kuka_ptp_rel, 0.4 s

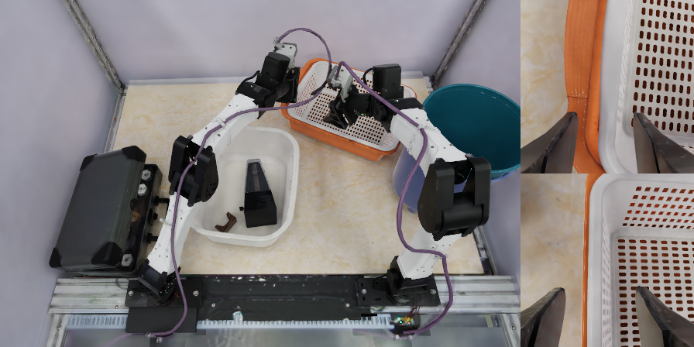R joints 8 100 80 -19 -41 -40, 453 -149 201, 48 74 -48, 87 -46 16, 42. L joints -33 140 132 -24 -6 -13, 566 -44 163, 76 -38 -54, -35 -92 15, 34. Camera -164 14 968, 48 3 -88, 0 -100 -4

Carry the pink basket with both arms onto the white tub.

R: GRIP(42.3)
L: PTP_REL {A1 -0.05, A2 -0.02, A3 -0.17, A4 0.24, A5 -0.04, A6 -0.01}
L: GRIP(33.5)
